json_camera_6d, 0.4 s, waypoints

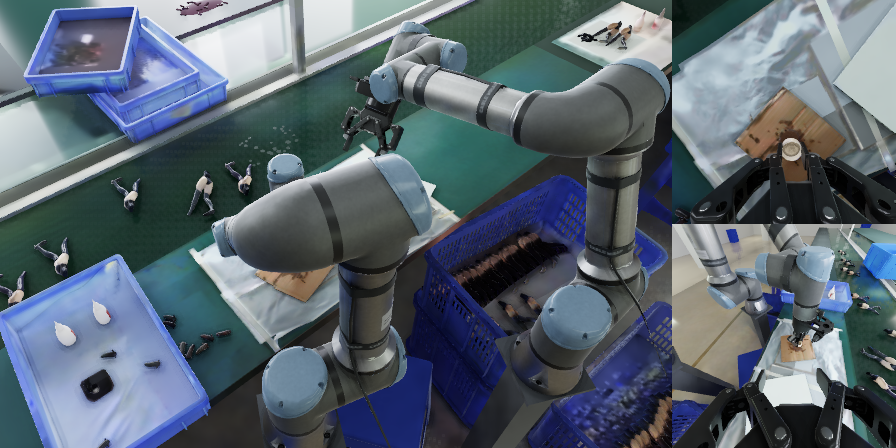R 57 -162 1236, -40 90 15, -83 -43 37, 80. L -105 84 1313, 1 65 76, 98 -14 11, 31. Camera 1096, 0 -65 -76
{"right": {"position": [0.057, -0.162, 1.236], "rotation": [-0.399, -0.022, -0.917, -0.826, -0.426, 0.370], "gripper": 0.080}, "left": {"position": [-0.105, 0.084, 1.313], "rotation": [-0.180, -0.745, 0.642, 0.984, -0.140, 0.114], "gripper": 0.031}}

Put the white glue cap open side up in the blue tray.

{"right": {"position": [0.056, -0.162, 1.236], "rotation": [-0.400, -0.022, -0.916, -0.826, -0.426, 0.370], "gripper": 0.080}, "left": {"position": [-0.239, 0.093, 1.273], "rotation": [-0.299, -0.723, 0.622, 0.954, -0.230, 0.192], "gripper": 0.000}}
